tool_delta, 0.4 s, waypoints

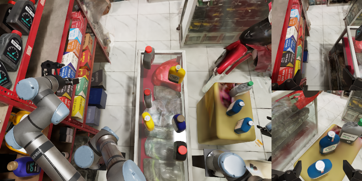R 683 1199 205, -39 77 51, 80 1 60, 88. L -426 811 370, 3 87 49, 100 -1 -3, 88. Camera 1246, -9 93 35, 100 10 0

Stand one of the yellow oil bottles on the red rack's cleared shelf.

R504501494500500500499 L584582564464508538500
